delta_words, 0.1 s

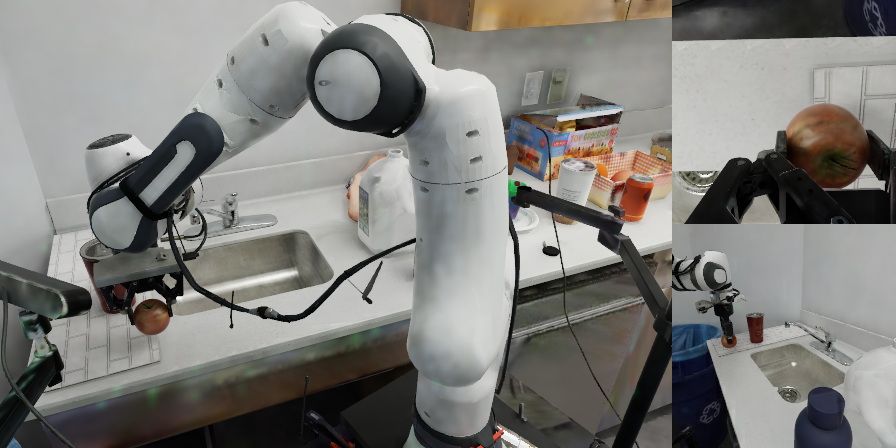R -349 602 724, 0 100 0, -94 0 -34, 63. Camera 675, 0 49 87, 100 1 0

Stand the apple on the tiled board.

R left 65 down 4 near 4 ccw 1 close 40
